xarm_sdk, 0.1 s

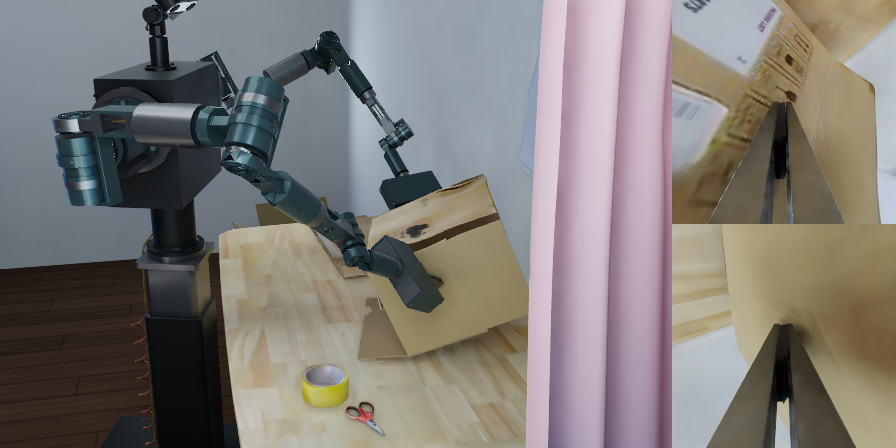R 606 -138 208, 54 69 -48, -50 72 48, 0. L 605 222 208, 45 -69 -56, 86 51 6, 0. Camera 534 -1433 807, -10 93 -34, 99 11 0
right.set_servo_cartesian([605.8, -138.4, 207.7, 135.3, 47.5, 178.9])
right.set_gripper_position(0)
left.set_servo_cartesian([605.3, 221.9, 207.8, 173.6, 55.4, 115.4])
left.set_gripper_position(0)

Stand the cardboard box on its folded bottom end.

right.set_servo_cartesian([571.8, -138.0, 211.4, 135.4, 57.3, 179.6])
left.set_servo_cartesian([571.3, 219.2, 211.7, 157.8, 58.7, 102.3])
